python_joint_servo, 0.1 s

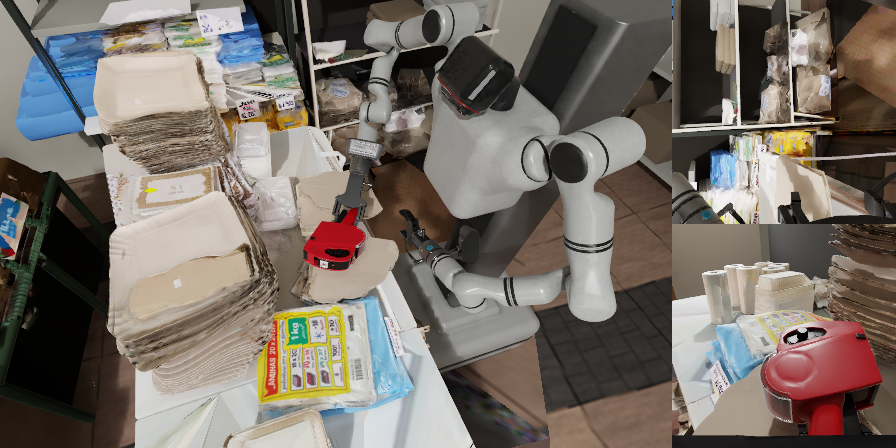R joints 8 76 -154 -101 -133 7 170, 281 -78 143, 48 70 -52, 82 -58 -2, 50. L joints 7 -105 132 81 73 54 20, 118 -34 120, 0 -93 -37, 0 37 -93, 65. Camera 503 510 957, -19 -57 -80, -95 31 0
right.servo_j([0.143, 1.323, -2.687, -1.757, -2.326, 0.126, 2.966])
right.gripper.move(0.050)
left.servo_j([0.129, -1.833, 2.299, 1.416, 1.282, 0.944, 0.354])
left.gripper.move(0.065)

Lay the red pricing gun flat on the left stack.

right.servo_j([0.252, 1.336, -2.731, -1.779, -2.279, 0.063, 2.919])
right.gripper.move(0.009)
left.gripper.move(0.066)
